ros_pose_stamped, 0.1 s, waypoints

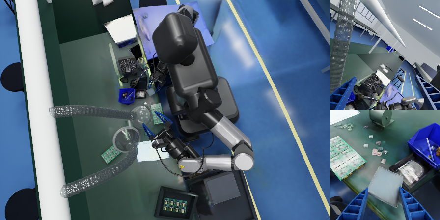R 170 -118 57, 62 53 -58, 65 -76 -1, 51. L 237 181 467, 43 -90 12, -71 -26 65, 101. Camera 217 368 1385, -7 -23 -97, -96 28 0
right_pose: {position: {x: 0.1701, y: -0.1181, z: 0.0572}, orientation: {x: -0.834, y: -0.307, z: -0.429, w: 0.162}}
right_gripper: {position: 0.0515}
left_pose: {position: {x: 0.2372, y: 0.1811, z: 0.4674}, orientation: {x: 0.650, y: -0.136, z: 0.452, w: 0.595}}
left_gripper: {position: 0.1012}

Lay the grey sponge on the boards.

right_pose: {position: {x: 0.1650, y: -0.0758, z: 0.0582}, orientation: {x: -0.775, y: -0.435, z: -0.400, w: 0.225}}
right_gripper: {position: 0.0474}
left_pose: {position: {x: 0.2372, y: 0.1818, z: 0.4676}, orientation: {x: 0.651, y: -0.136, z: 0.452, w: 0.595}}
left_gripper: {position: 0.1014}
